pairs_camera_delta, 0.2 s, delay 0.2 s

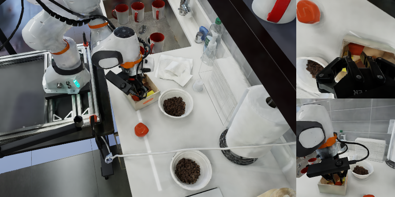R -42 -12 1082, 11 64 76, -68 -51 53, 31. Camera 942, 0 -55 -84

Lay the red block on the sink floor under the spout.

position x=+0 y=-5 z=-7 rotation rx=+0.0 ry=+0.2 rz=+0.3 grip=-31
